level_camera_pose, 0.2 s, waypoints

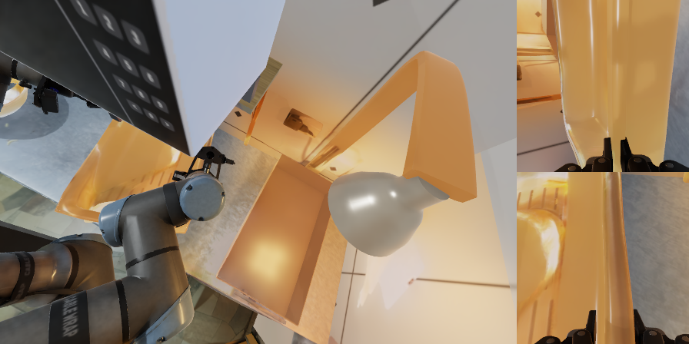R -45 566 290, -12 83 54, 98 19 -7, 33. L -327 532 514, 90 42 11, -42 90 6, 11. Camera 772, 23 83 51, 96 -27 0
R489642322488583554598519493033 L418633379590542511458590506011

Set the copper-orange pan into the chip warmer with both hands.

R490639318495582556597518483000 L426631381591541506459591510000
